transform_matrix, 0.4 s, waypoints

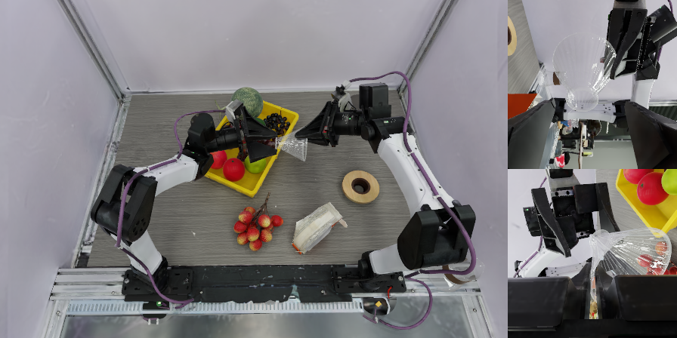R 317 -109 295, 34 86 -38, -2 -40 -92, 5. L 318 -31 265, 21 -98 1, -1 1 100, 75. Camera -170 -1 952, 50 2 -86, 0 -100 -3
right matrix: 0.940 -0.022 0.340 0.317 -0.320 -0.400 0.859 -0.109 0.117 -0.916 -0.383 0.295; gripper: 0.005
left matrix: 0.978 -0.006 0.208 0.318 0.208 0.007 -0.978 -0.031 0.005 1.000 0.008 0.265; gripper: 0.075

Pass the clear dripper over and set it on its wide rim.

right gripper: 0.000
left matrix: 0.976 0.023 0.218 0.318 0.218 -0.004 -0.976 -0.039 -0.021 1.000 -0.009 0.260; gripper: 0.070
